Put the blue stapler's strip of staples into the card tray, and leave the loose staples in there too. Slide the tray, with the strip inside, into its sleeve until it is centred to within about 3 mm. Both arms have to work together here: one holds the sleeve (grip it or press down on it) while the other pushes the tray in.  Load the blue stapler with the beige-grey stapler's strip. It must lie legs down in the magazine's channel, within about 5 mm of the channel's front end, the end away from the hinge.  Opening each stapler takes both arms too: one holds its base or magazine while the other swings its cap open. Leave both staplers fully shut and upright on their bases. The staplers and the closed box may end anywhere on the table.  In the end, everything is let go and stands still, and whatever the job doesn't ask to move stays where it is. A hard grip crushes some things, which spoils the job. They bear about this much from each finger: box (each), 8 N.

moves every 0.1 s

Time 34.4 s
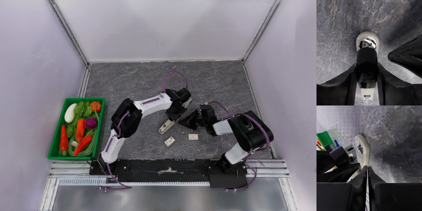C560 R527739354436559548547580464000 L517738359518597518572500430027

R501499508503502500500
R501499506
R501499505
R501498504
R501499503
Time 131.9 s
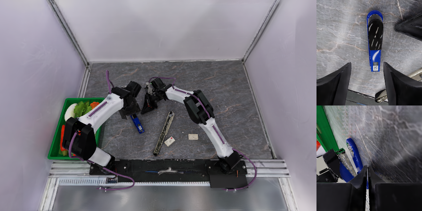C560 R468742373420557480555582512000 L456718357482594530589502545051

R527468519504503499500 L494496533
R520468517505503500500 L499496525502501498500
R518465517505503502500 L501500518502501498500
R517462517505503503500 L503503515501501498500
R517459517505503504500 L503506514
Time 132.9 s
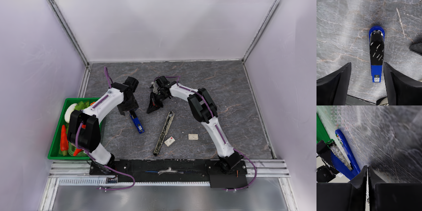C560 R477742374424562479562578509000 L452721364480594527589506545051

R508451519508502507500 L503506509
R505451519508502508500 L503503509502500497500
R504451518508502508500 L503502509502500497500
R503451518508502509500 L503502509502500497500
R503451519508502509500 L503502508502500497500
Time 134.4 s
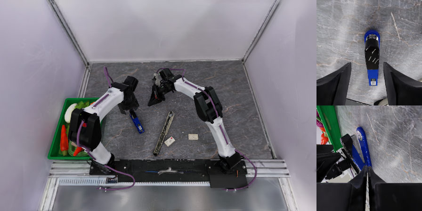C560 R480729379420558485557581513000 L453723366483594529589503545051

R499504499
R499504499
R499504499
R499504499
R500504499
R500504499
R509498500500507499500 L508504499500497495500
R516493501501513498500 L515508498501495491500
R518491500501513498500 L516508498501494490500
R518481507504515499500 L514504500502495491500
R515476515507515500500 L512498504503496493500
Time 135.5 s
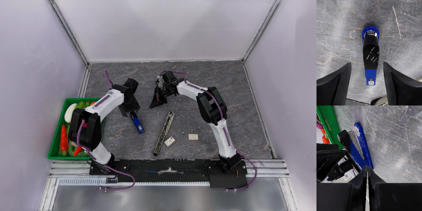C560 R482729376420559489559580507000 L454726364486596526588500547051

R519482514505516499500 L509496505504498495500
R518489514504514498500 L507496504503498496500
R517497513503512498500 L506496503503498497500
R515502511502510497500 L506495503503498497500
R514506509501509497500 L505495503503499498500
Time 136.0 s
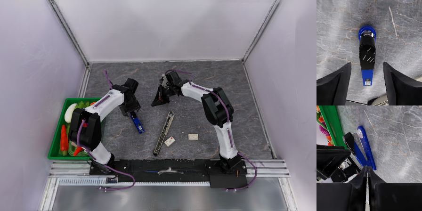C560 R486726377420560500560580502000 L456726365488596527587497549051

R515506509501509497500 L504495502
R515504509502509497500 L503496501
R514501509502508498500 L501497501
R512498509503507498500
R510496509503506499500
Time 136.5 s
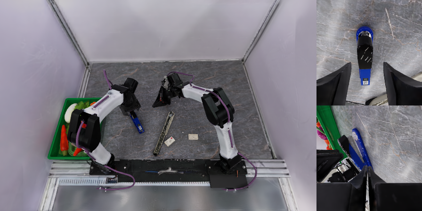C560 R487728377421561502561579498000 L456725366489595529586494550051

R510496508503505499500
R510496508503505498500
R510497507502504498500
R509497507502504498500
R506498505501503499500
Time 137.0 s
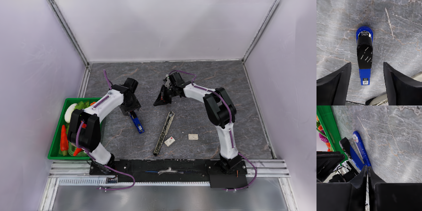C560 R489727379421561506561579498000 L456725366489595529586494550051

R503501501
R501503499
R499502498
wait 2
L500512498498500501500
L500523497496501501500
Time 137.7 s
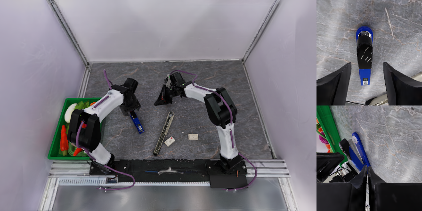C560 R490727379422562508562578497000 L456725366489595529586494550051

L500533495494501502500
L501540495493501502500
L501533497494501502500
L501524498495501501500
L501512501
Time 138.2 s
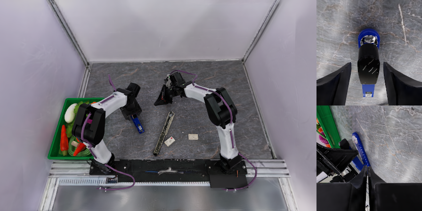C560 R490727379422562508562578497000 L456736363487597522587500550051

L501507501
L500506500498501501487
L500506499498501501487
L499506499498501501490
L500504499
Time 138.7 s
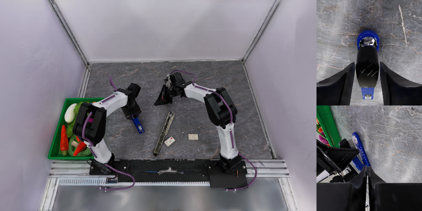C560 R490727379422562508562578497000 L456737363487597521587501549039

hold
hold
hold
L500500500500500500461
L500500501500500500461
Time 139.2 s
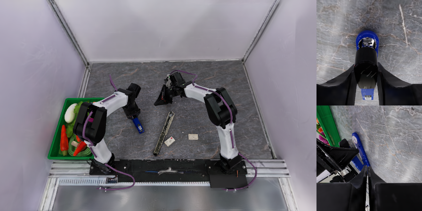C560 R490727379422562508562578497000 L456738363487597521587501549027

L500500500500500500474
L500500500500500500473
L500500500500500500473
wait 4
L503489505504502499490
L505479509508504497490
L509478513508510497490
L513477516508514497490
L518479520507520497490
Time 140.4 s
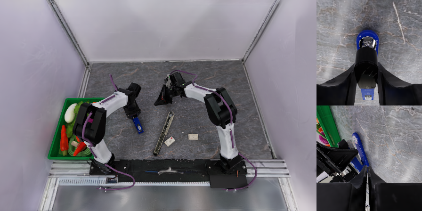C560 R490727379422562508562578497000 L457737364488597523590501543027

L522481524507523498490
L523485525506525498490
L522490524504526499490
L521493522503527499490
L521491522503527499490
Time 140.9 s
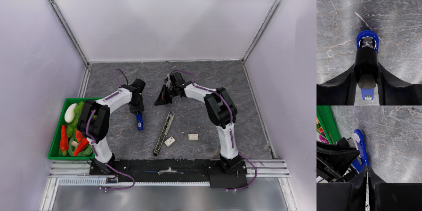C560 R490727379422562508562578497000 L463735370496596527599500517027

R493510501 L521490521504526499490
R487517502 L519490519504523499490
R486520503 L515491516503517499490
R483525502500499500500 L511495512502512499490
R483522503 L508498510501509499490
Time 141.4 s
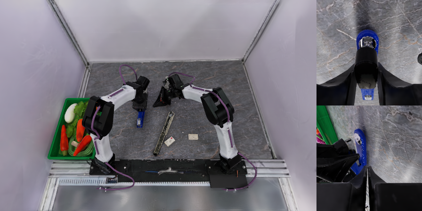C560 R488732379422562507562579496000 L468735374501596526600502491027

R484516505 L507499507500507499490
R485512506 L507498507501505499490
R486508508 L507497508501504498490
R487506508 L507495507501503498490
R488506509 L506497506501502498490
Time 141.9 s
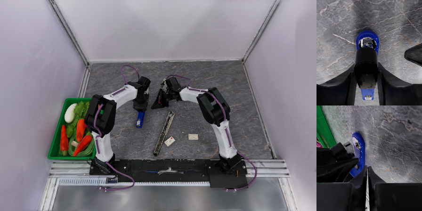C560 R485737379421561506561579496000 L469738375501597524599502486027

R488507508 L505499505
R488509508 L504500503500501499490
R490507507 L504500503
R492505507 L504500503
R493502507 L504499503
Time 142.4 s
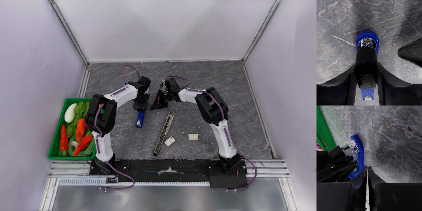C560 R483739379421561505561579496000 L469738375501597524599502485027

R494501508 L503499503
R494502507 L503499503
R495502506 L503499503
R497502504 L503499503
R499502502 L502498503
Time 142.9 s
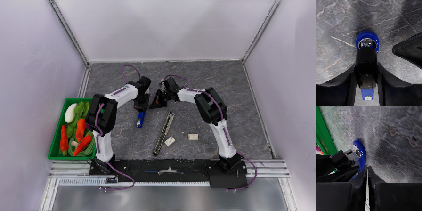C560 R482739380421561508561579498000 L469738375501597523599502485027

L502498503
L501498502
L501499502
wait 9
R497498498499499501500
R495497498498498502500
R494496497498497503500
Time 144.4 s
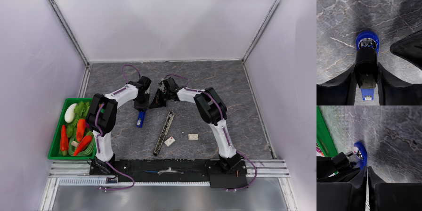C560 R481739381421561508561579498000 L470738375502597523599502484027

R493496495497496503500
R492496492497496503500
R493496491497496503500
R494497491497496502500
R496498491497497502500
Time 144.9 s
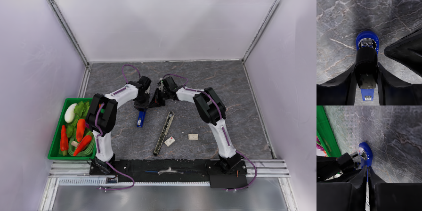C560 R479738381419559506559581499000 L470738376503597524599501484027

R497499493498497501500
R498500492498498501500
R498500493498498501500
R498500493
R499501495
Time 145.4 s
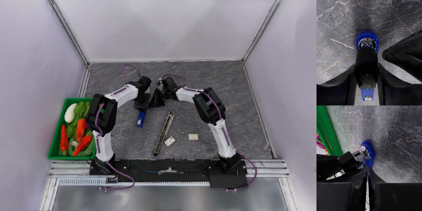C560 R478737380419558504558582499000 L470738376503597524599501484027

R500501497
R501502498
R502502499
R502502499
R502502499
R502502499
R502502499
R502502499
R502502499
R502502499
R501501499
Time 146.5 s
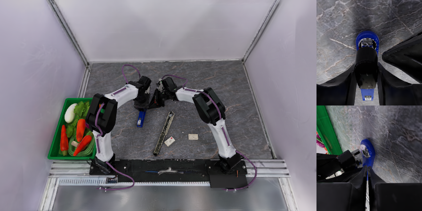C560 R478738379418558503558582499000 L470738376503597524599501484027

hold
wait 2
R497499501
R495499501
R492500502
R489499502
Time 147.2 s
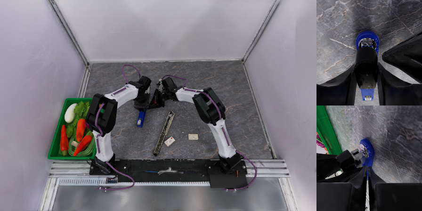C560 R478738379419558503558581498000 L470738376503597524599501484027

R487499502
R486498504
R488496507
R490494509503501500500
R492497509503501500500
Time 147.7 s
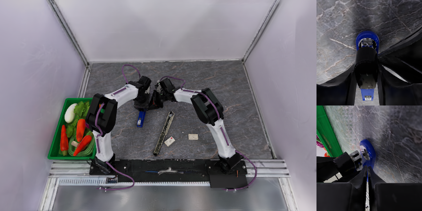C560 R476739378419558501558581497000 L470738376503597524599501484027

R492499508503501500500
R491502508503501500500
R490504508503501500500
R490504508504501500500
R492507507504501500500
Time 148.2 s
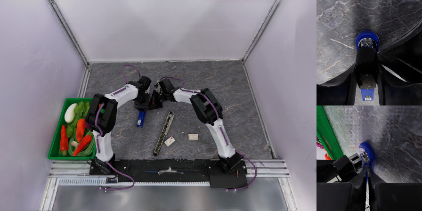C560 R475740378419558501558581496000 L470738376503597524599501484027

R493507507504501500500
R494510506504501500500
R494513505503501499500
R495514505503501499500
R496514504503501498500
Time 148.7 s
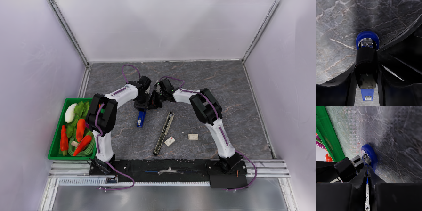C560 R474740379417556501556583497000 L470738376503597524599501484027

R497513504503501497500
R498514503502501497500
R498513503502501497500
R498513503502501497500
R498513503502501497500
R499513502502501497500
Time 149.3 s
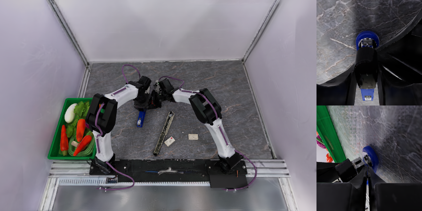C560 R473740379417555501555583498000 L470738376502597524599502485027

R500512501501501496500
R501512501501501496500
R501512501501501496500
R501512501501502496500
R501512501501502496500
R502512501501502496500
R502512501501502496500
R502512501501502496500
R501512501501501496504 L500496499504499498504
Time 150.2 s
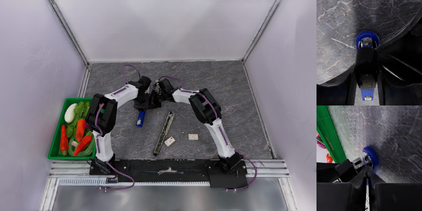C560 R473740379416555501555584499000 L470738376502597524599502485027

R502512501501502496500 L499492500508498497500
R502512501501502496500 L499489499512498496500
R503513500500502496500 L499487499515498497500
R505512500500502496500 L500483500519498497500
R507512501499502496500 L501480501522499497500
